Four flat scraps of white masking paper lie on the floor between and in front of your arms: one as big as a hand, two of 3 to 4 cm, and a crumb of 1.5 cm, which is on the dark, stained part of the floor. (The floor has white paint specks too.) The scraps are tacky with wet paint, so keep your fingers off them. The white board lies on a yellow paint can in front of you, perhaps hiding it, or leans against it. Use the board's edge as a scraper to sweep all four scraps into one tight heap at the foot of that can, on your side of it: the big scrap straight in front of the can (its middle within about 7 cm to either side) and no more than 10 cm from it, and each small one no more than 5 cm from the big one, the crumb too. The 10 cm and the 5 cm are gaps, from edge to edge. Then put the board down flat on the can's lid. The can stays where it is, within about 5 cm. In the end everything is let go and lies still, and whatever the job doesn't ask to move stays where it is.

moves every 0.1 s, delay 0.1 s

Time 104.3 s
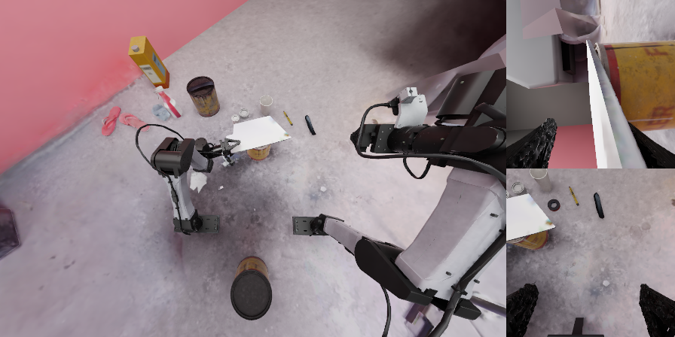C573 R581591302504583556600495499093 L480670336594509534491600499059

L500504501497499500500
hold
hold
hold
L501498499501501500460
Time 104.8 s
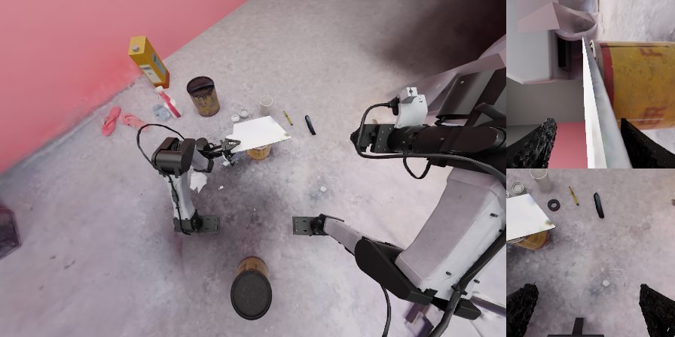C573 R581591302504583556600495499093 L480672337593511536490599494059

L501497499501501500460
L501493499501501500460
L500489500501501500479
L500487500501501500490
L500488499500501500490
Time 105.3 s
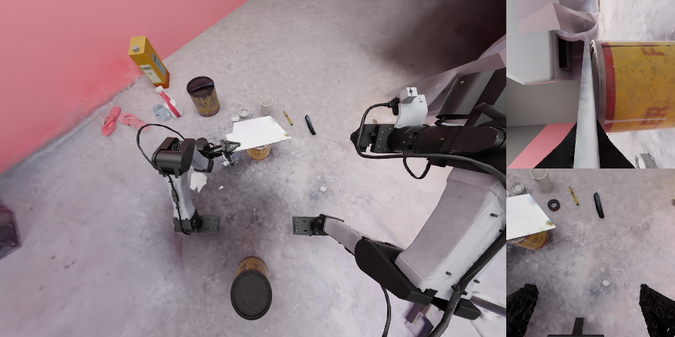C573 R581591302504583556600495499093 L480671337593511535491599495010

L500488499501501500490
L500489499
L500489499
L500489499
L500489499
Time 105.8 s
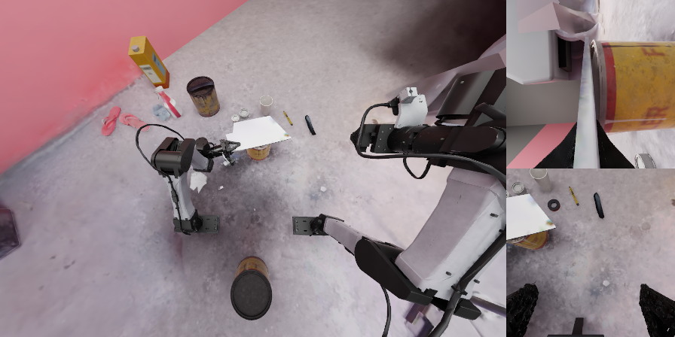C573 R581591302504583556600495499093 L480671337593511535490599494010

L500490499
L500492498
L500495498
L500496498
L500496498
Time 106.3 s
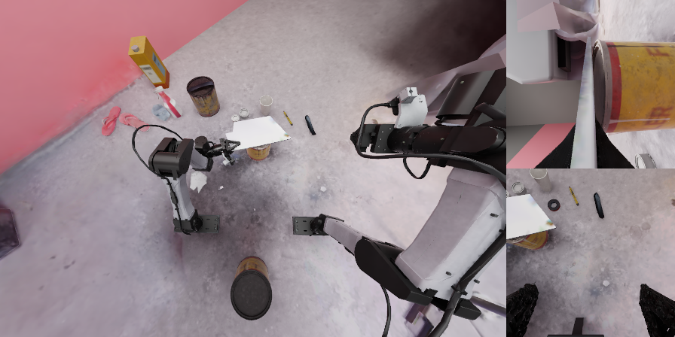C573 R581591302504583556600495499093 L480669337593512535490599493010

L500497498
L500497498
L500497499
L500497499
L500497500
L500497500
L500497500
L500497500
L500497500
L500498500
L500497500
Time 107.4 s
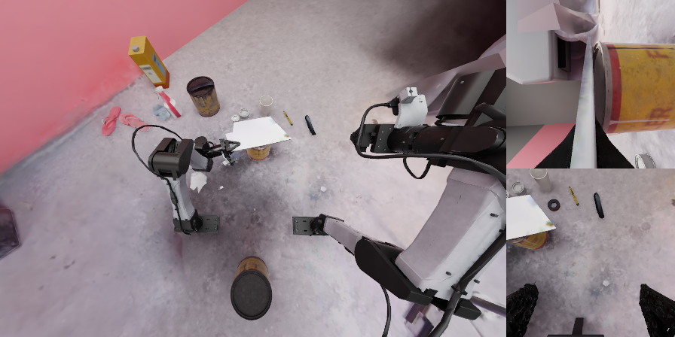C573 R581591302504583556600495499093 L480669336593512535490599493010

L500498501
L500498501
hold
hold
hold
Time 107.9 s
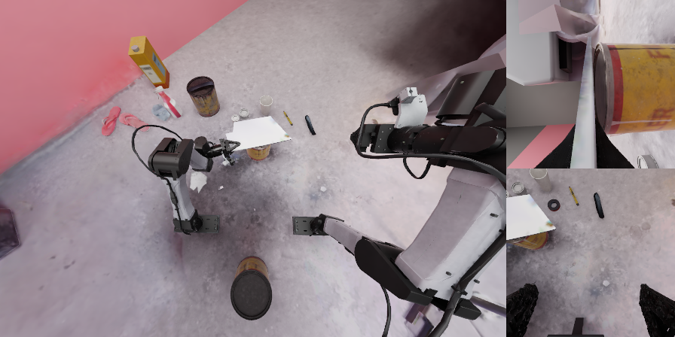C573 R581591302504583556600495499093 L480669336593511534490599494010

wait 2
L498492503497498500491
L497483504494496500491
L486471506489490500491
L476464507484483499491
L463475507477475498491
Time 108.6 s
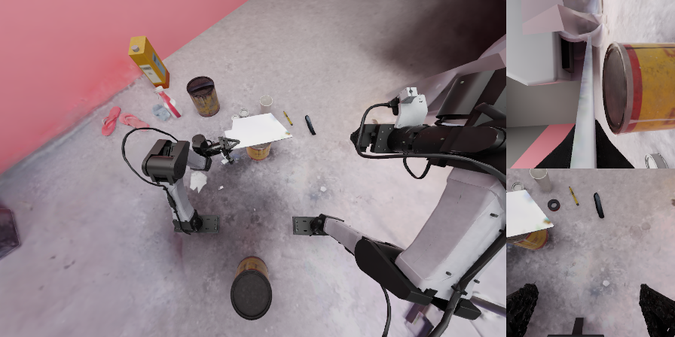C573 R581591302504583556600495499093 L480660336593510536491599495010

L451489508472469497491
L446506505467466495491
L445514502466465494491
L446515498467465494491
L447512495469465494491
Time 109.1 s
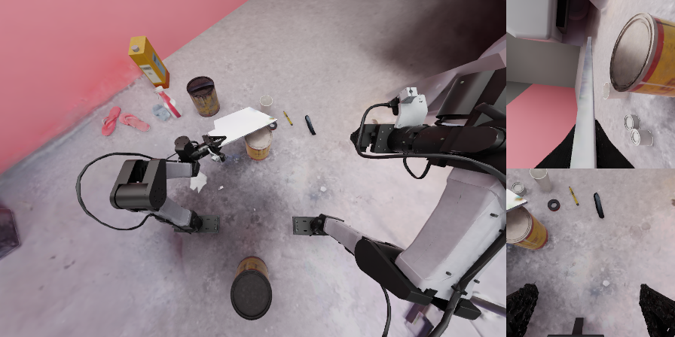C573 R581591302504583556600495499093 L463651336577518561501596471010

L448511492470464494491
L448513489471464493491
L448518485471464493491
L447522482471464493491
L448525479471463492491
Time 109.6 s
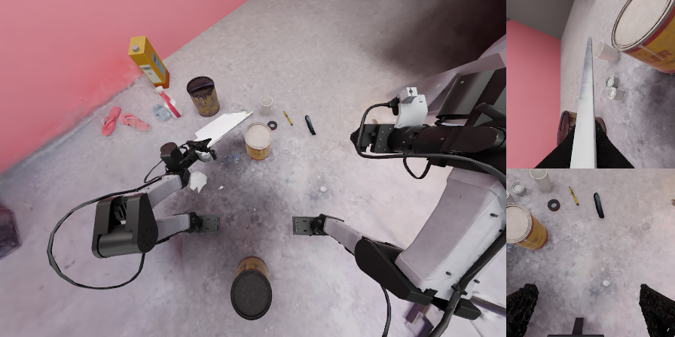C573 R581591302504583556600495499093 L446648331552532579522585451010

L448526476472463492491
L449527473472463492491
L449527471473463492491
L450527468474462493491
L450525466475462493491
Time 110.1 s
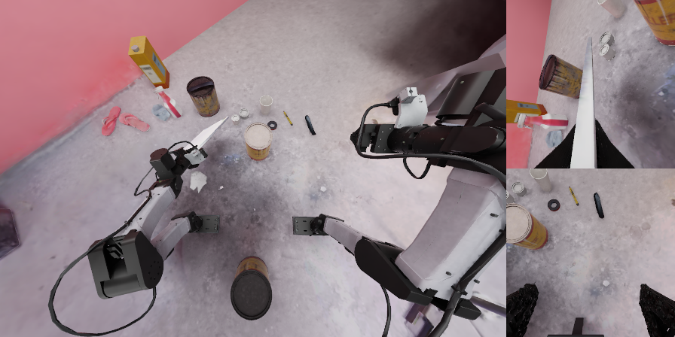C573 R581591302504583556600495499093 L430651324522550584548569446010

L451521464476462494491
L451517462477461495491
L453511462479461496491
L453504463481462497491
L454501463482462497491
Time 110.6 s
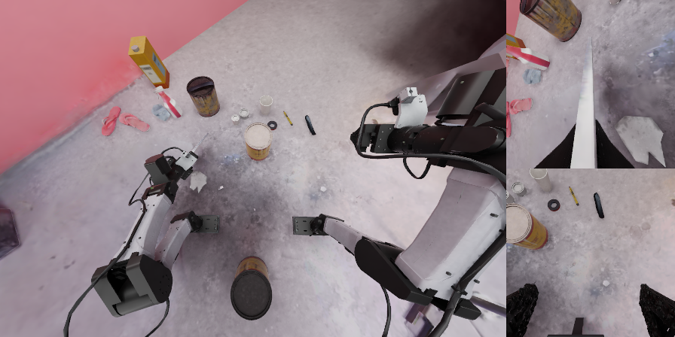C573 R581591302504583556600495499093 L415658311495570571573551455010

L455501461482462497491
L458503459481463497491
L460504457481463497491
L465505461483467497491
L469507464484470498491
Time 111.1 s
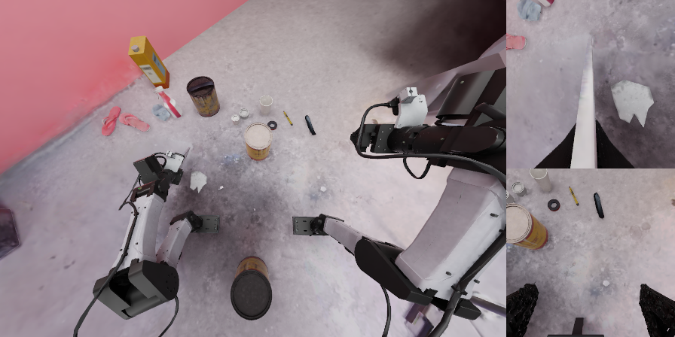C573 R581591302504583556600495499093 L402658299476582552589540478010

L477511470486477498491
L482512475488483499491
L486508482491488500491
L489504487492491501491
L491503488493492502491
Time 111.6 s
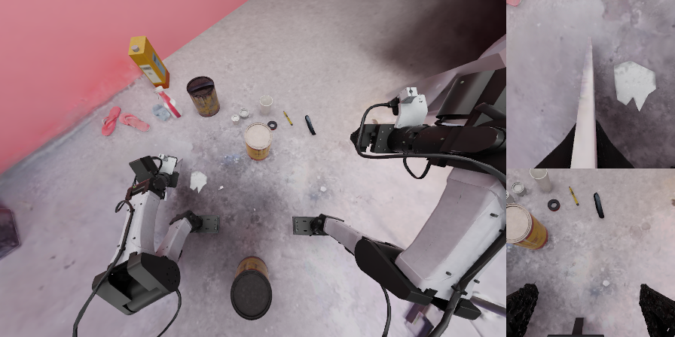C573 R581591302504583556600495499093 L397661293471587540593535491010

L491503489493493502491
L491502489493493502491
L492503489493494502491
L492501490493495502491
L493499493496496502491
